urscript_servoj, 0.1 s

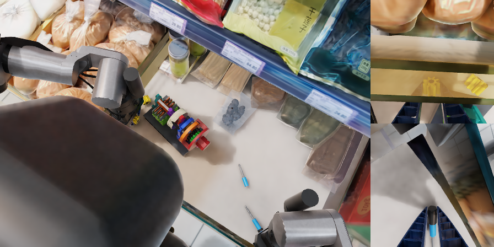R joints -4 -62 24 -116 -53 86 64, 206 -317 15, -11 -2 -99, -88 47 9, 16. L joints -43 56 -62 -112 56 77 -69, 292 194 19, 1 1 -100, 99 10 1, 27. Camera 112 -112 886, 28 18 -94, 54 -84 0
servoj([-0.0727, -1.0854, 0.4125, -2.0320, -0.9306, 1.5019, 1.1222]) # right
rq_move(216) # right
servoj([-0.7476, 0.9849, -1.0771, -1.9536, 0.9714, 1.3364, -1.2020]) # left
rq_move(188) # left

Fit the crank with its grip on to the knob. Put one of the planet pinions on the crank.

servoj([-0.0711, -1.0854, 0.4105, -2.0259, -0.9325, 1.4984, 1.1174]) # right
rq_move(255) # right
servoj([-0.7468, 0.9854, -1.0771, -1.9547, 0.9698, 1.3356, -1.2019]) # left
rq_move(255) # left
